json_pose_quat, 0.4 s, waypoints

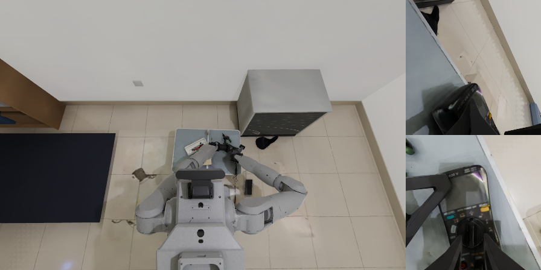R 440 -302 52, 34 -6 -94, -47 -87 -11, 22. L 508 -297 39, 2 -95 -32, -50 -29 82, 0. Camera 56 -3 1558, 36 -1 -93, 0 -100 1
{"right": {"position": [0.440, -0.302, 0.052], "rotation": [0.013, -0.952, 0.250, -0.177], "gripper": 0.022}, "left": {"position": [0.508, -0.297, 0.039], "rotation": [0.561, 0.786, -0.203, 0.161], "gripper": 0.000}}

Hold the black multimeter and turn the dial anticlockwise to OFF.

{"right": {"position": [0.439, -0.301, 0.042], "rotation": [0.012, -0.952, 0.248, -0.178], "gripper": 0.021}, "left": {"position": [0.506, -0.294, 0.034], "rotation": [0.555, 0.793, -0.200, 0.152]}}
